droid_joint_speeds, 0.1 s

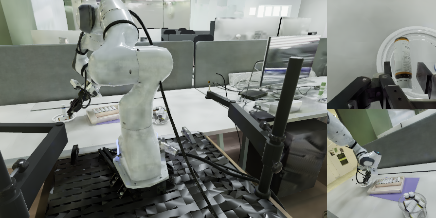R joints 7 52 7 -93 55 127 45, 601 288 44, -17 70 -69, 97 23 -1, 32. Camera -618 106 525, 88 -29 -38, -31 -95 0

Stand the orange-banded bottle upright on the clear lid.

[0.03, 0.04, 0.01, 0.03, 0.01, 0.03, 0.00, 0.62]
